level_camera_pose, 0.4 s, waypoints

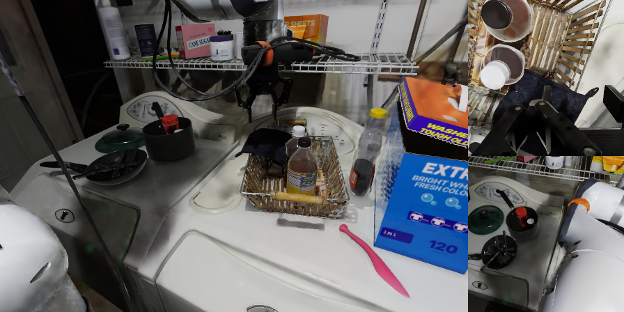R 57 238 586, -1 100 -3, -99 -2 -13, 56. Camera 463, -3 51 86, 100 6 0
R514560396499600497401498487056

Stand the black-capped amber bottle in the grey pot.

R532557384500600500401500487056
